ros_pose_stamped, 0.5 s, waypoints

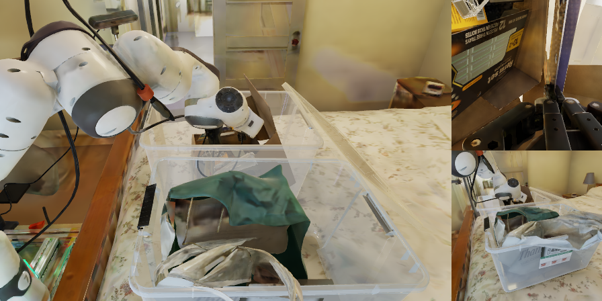R 560 575 107, 17 73 -66, -18 68 71, 4. Camera 470 -399 661, 3 83 -56, 100 -4 0
pose: {position: {x: 0.5599, y: 0.5755, z: 0.1075}, orientation: {x: -0.049, y: 0.910, z: 0.396, w: 0.113}}
gripper: {position: 0.0036}

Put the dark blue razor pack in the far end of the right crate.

pose: {position: {x: 0.5463, y: 0.5574, z: 0.1663}, orientation: {x: -0.046, y: 0.911, z: 0.394, w: 0.110}}
gripper: {position: 0.0000}
